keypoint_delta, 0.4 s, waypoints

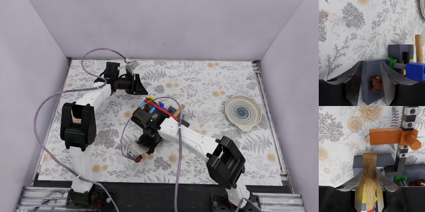R -32 828 248, -21 97 -13, -77 -9 63, 18. L -82 823 506, 81 51 29, 59 -65 -48, 32. Camera 909, 0 89 46, 100 0 0

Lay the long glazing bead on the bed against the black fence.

R500515498499496495526502472 L500500500503497498497503502
